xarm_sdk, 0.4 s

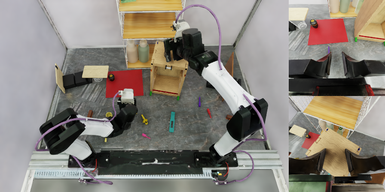R 437 -100 289, 82 35 -45, 39 -92 0, 70. L 282 113 68, 94 -4 -32, -4 -100 2, 35. Camera -189 12 955, 50 2 -87, 0 -100 -3
right.set_servo_cartesian([436.6, -100.2, 288.6, 179.8, -63.3, 23.1])
right.set_gripper_position(708)
left.set_servo_cartesian([282.0, 112.7, 68.4, 176.5, -71.0, 1.0])
left.set_gripper_position(356)

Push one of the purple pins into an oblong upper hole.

right.set_servo_cartesian([432.6, -99.1, 277.1, 180.1, -60.6, 23.8])
right.set_gripper_position(712)
left.set_servo_cartesian([273.6, 139.3, 60.5, 180.6, -69.8, 0.7])
left.set_gripper_position(364)
